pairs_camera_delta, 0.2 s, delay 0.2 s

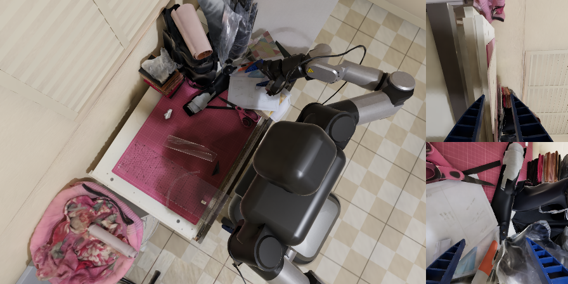R 175 -280 1152, -71 5 70, -63 -48 -61, 86. L 53 363 1139, -87 -48 9, 0 -17 -99, 36. Camera 1205, 0 -17 -99

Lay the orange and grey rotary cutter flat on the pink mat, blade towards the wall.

R: position x=-5 y=-32 z=+6 rotation rx=+21.4 ry=+9.0 rz=-33.9 grip=-10 | L: position x=+0 y=+0 z=+0 rotation rx=-0.1 ry=+0.1 rz=+0.0 grip=+1
